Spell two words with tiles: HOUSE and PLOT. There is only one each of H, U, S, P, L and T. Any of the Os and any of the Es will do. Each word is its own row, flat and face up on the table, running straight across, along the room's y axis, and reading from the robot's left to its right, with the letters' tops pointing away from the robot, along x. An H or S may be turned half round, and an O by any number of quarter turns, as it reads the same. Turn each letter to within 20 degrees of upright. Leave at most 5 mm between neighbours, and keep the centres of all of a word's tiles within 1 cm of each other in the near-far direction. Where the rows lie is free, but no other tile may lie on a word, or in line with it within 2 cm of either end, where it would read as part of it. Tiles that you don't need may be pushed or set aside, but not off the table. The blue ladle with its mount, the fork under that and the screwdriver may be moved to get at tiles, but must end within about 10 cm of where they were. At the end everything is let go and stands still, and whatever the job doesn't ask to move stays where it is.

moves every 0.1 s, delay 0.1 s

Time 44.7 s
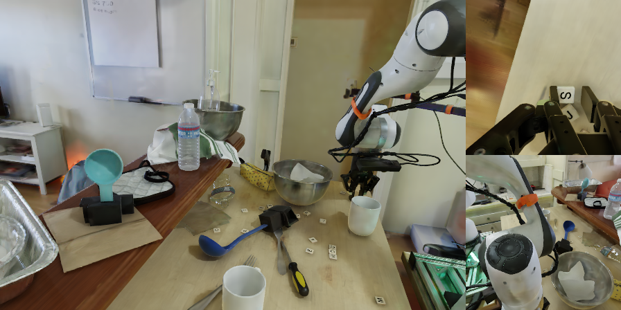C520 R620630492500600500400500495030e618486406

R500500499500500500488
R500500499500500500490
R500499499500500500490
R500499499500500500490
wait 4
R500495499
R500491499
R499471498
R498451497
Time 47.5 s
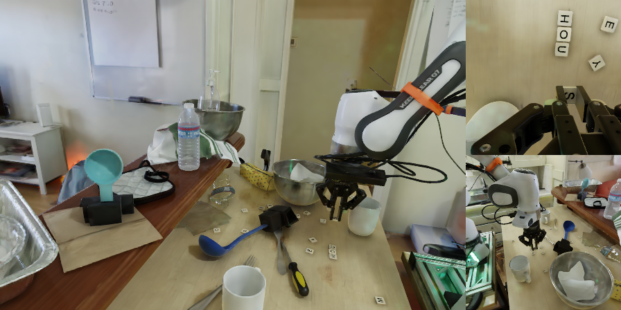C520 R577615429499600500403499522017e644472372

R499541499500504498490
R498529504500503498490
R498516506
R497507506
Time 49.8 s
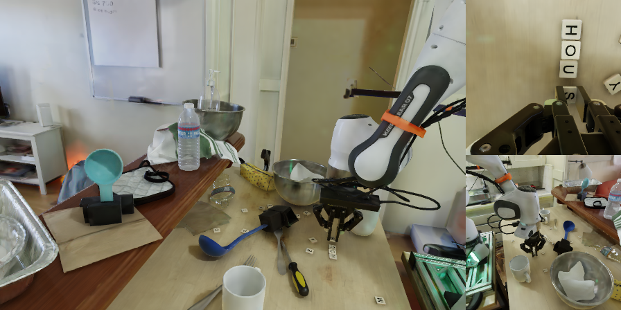C520 R577628427500600500404500526017e630473378

R500508499
R500508499
R500507499
R499506498
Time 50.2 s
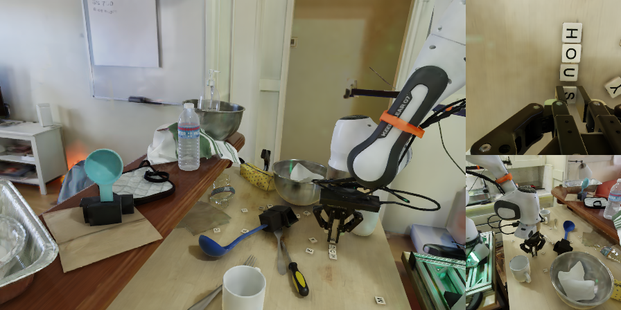C520 R577629427500600499404501526017e629473379

R499505499
R499505499
R500505499
R500505499
R500505499
R500505499
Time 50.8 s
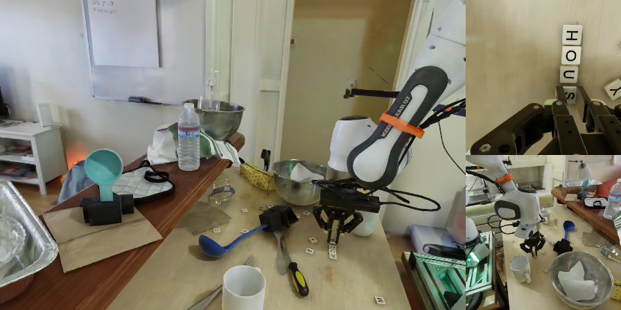C520 R577629426500600499403501526017e629473379

R500504499
R499503499
hold
hold
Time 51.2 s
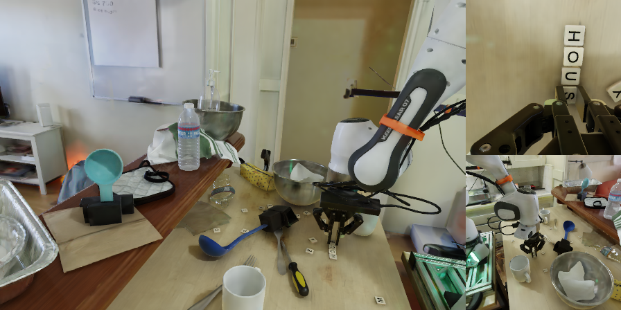C520 R577630426500600500403500526017e628474379

hold
hold
hold
hold
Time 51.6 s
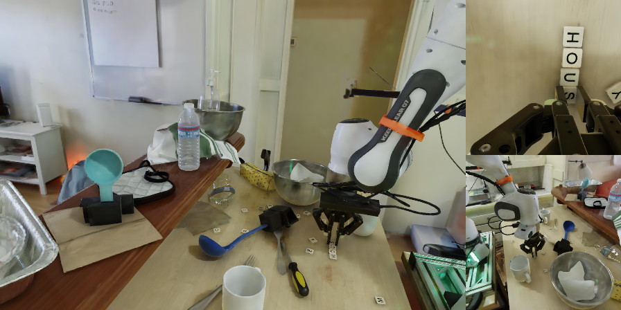C520 R577630426500600500403500526017e628474379

R500499501500501500524
R500499501500500500524
R500499501500500500524
R500499501500500500515
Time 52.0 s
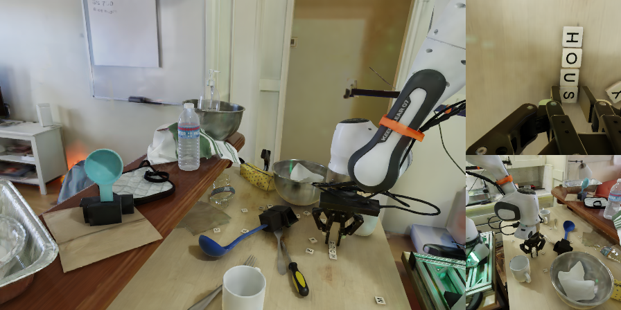C520 R577630426500600500404500527027e628474379

R500499501500500500505
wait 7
R500495500
R501490500
R499482499
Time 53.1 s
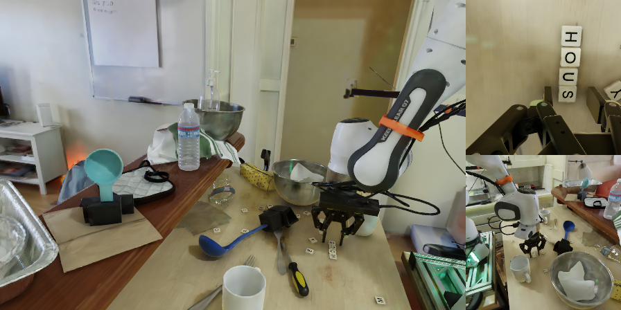C520 R576630426500600500404500527042e628473379

R499474498499501499500
R486477490499505499500
R473483484499508499500
R461493476499511499500
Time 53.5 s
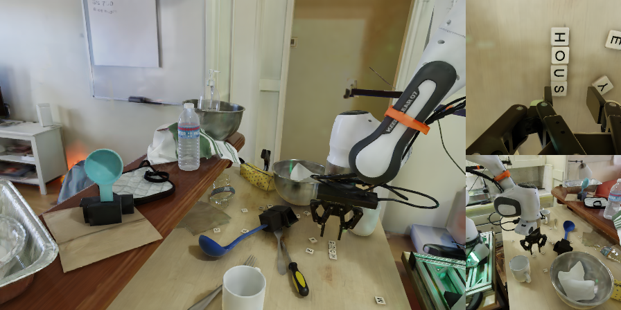C520 R573624426499600500405499530042e632473377

R453502471499514498500
R460511475499512498500
R471519482499509497500
R485524491498505497500
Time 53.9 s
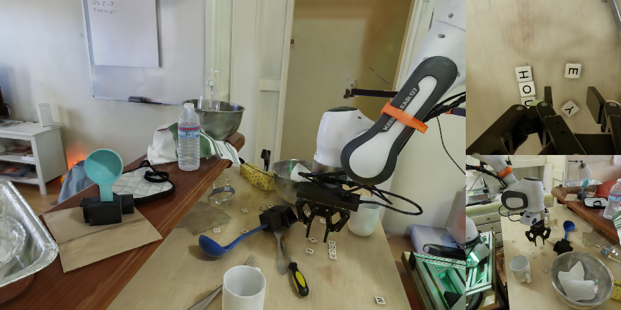C520 R561622418498600501409497541042e630473375

R493525498499503497500
R496522501
R497518501
R497513500
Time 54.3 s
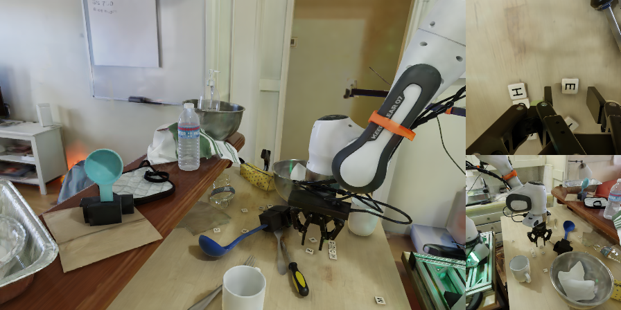C520 R559627417500600500410500544042e623474377

R496510499
R496507499
R496506499
R497506498
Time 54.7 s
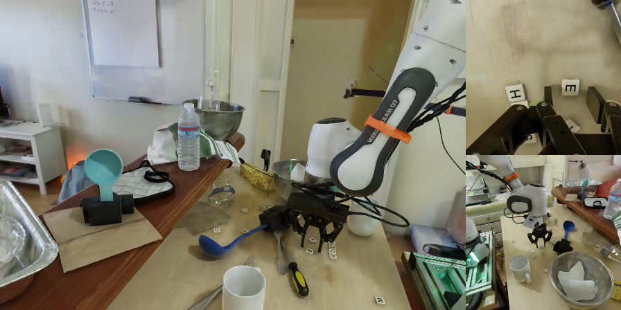C520 R559629417500600500410500544042e621475377

R497506498
R498505498
R499504499
R499502501
hold
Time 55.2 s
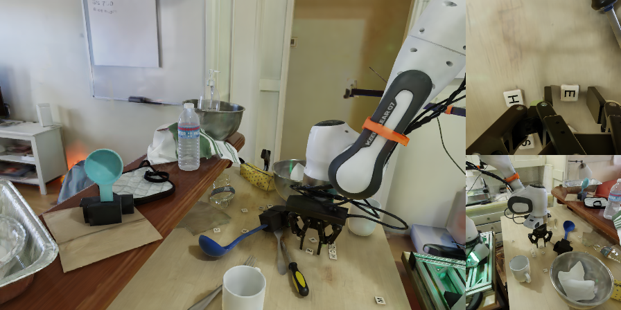C520 R559630416500600500410500544042e620475378

hold
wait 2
R502499500
R502499500
hold
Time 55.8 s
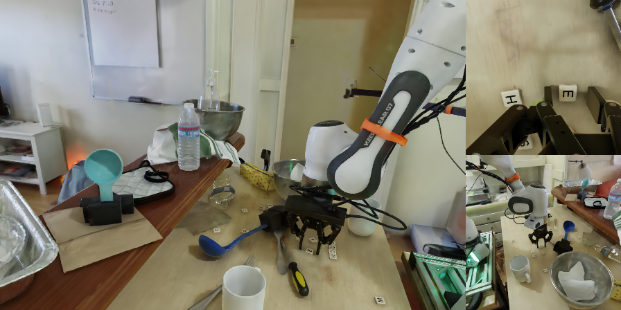C520 R558630417501600500410500544042e619475378

hold
hold
hold
hold
R501499499500500500465
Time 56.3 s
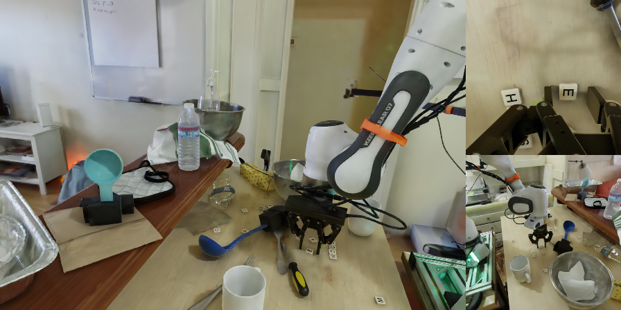C520 R558630417501600500410500544042e619475378

R501499499500500500465
R501499499500500500468
R501499499500500500479
R501499499500500500489
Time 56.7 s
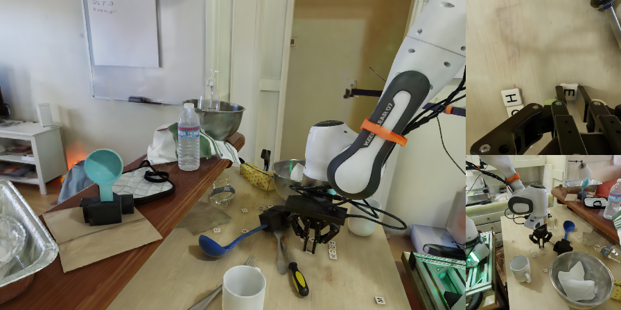C520 R558630417501600500410500544018e619475378

R501499499500500500490
R501499499500500500490
R501499499500500500490
hold
hold
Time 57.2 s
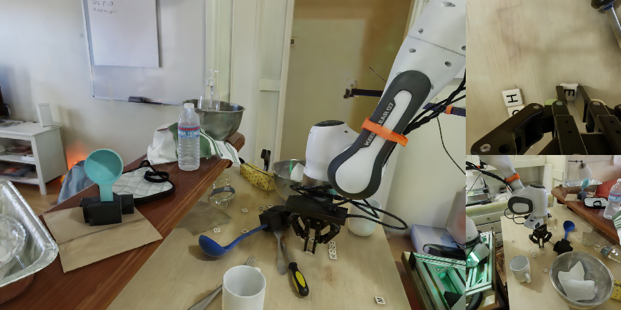C520 R559630417500600500410500544017e619475378

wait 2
R500495501
R500490500
R501480501
R503472501
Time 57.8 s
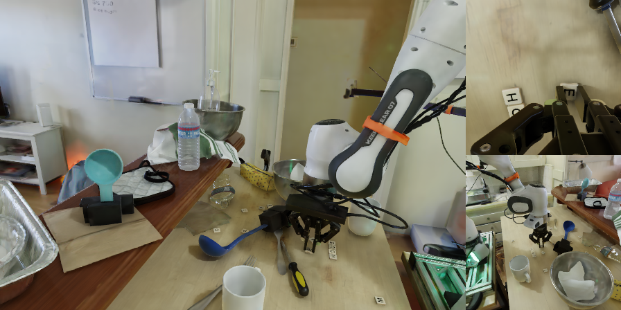C520 R558629417500600500410500544017e621475377

R513475508500498500490
R521481514500496500490
R537493525500492499490
R549502534500488499490
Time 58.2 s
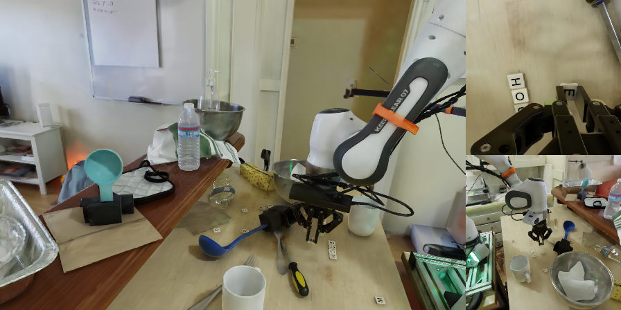C520 R560623419499600500409499541017e628473376

R552511537500488498490
R549516536500488499490
R533514527501491500490
R520513519501493500490
